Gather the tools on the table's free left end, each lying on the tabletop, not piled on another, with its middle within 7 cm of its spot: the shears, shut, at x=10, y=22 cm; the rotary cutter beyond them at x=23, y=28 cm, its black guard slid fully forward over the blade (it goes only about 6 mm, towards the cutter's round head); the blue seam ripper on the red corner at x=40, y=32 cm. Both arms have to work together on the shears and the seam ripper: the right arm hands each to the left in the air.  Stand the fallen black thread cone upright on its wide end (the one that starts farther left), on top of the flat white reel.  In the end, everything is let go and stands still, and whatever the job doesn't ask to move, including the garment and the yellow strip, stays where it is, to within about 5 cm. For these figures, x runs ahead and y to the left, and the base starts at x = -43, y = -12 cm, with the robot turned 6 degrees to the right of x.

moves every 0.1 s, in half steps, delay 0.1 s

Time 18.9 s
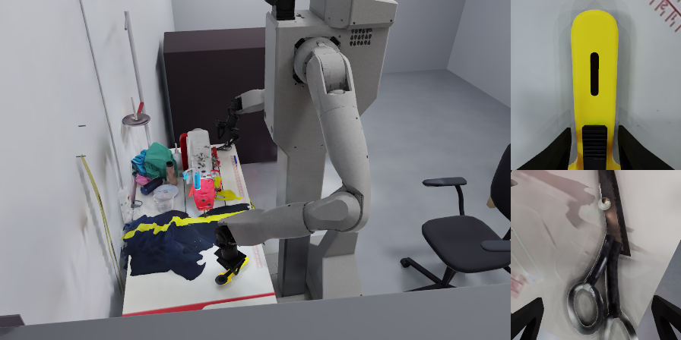C535 R453783727463588472439500579089e569694709 L476791502506600507577500436038e565688468 E500560

L478470453498488500490
L470488440498486500490
L463496434500484500490
L463498432500482502490
L461496436500482502490
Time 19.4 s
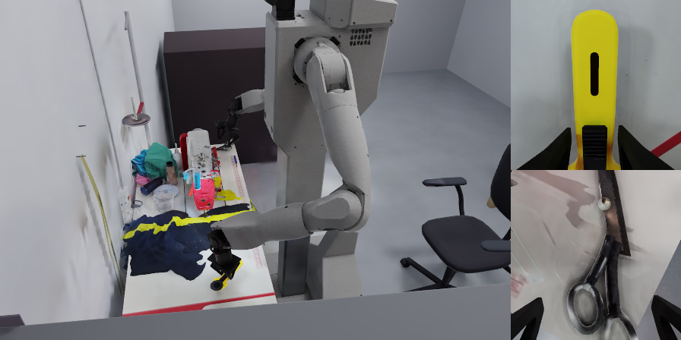C535 R453783727463588472439500579089e569694709 L471787491506600507584499445038e564686465 E500560

L462496438500484500490
L462496438500484500490
L460496438500484502490
L462496438500484502490
L467498445500484500490
